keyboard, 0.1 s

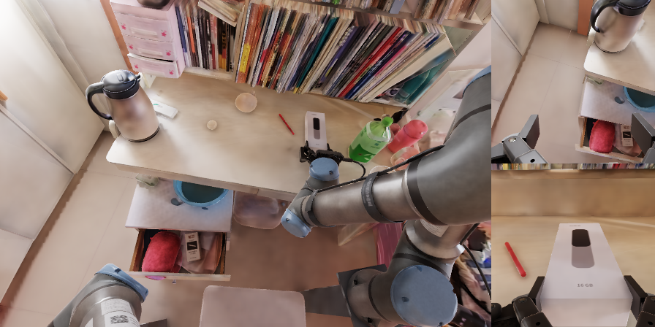R 331 730 534, 11 24 96, 99 0 -12, 75. L -454 355 246, -6 88 47, 98 -2 18, 88. Camera 770, 6 86 51, 100 -7 0

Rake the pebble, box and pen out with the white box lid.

R> a4 s19 q1 x40
